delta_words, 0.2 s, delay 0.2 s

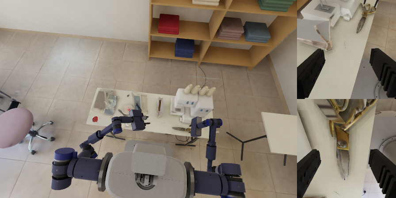R 388 1233 323, -16 98 9, -17 6 -98, 48. L 17 1081 353, 75 63 19, 25 0 -97, 46. Camera 1312, 2 90 44, 100 -2 0

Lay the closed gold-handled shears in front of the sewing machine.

R close 1 L left 118 down 58 near 44 tipnear 2 ccw 8 tipleft 4
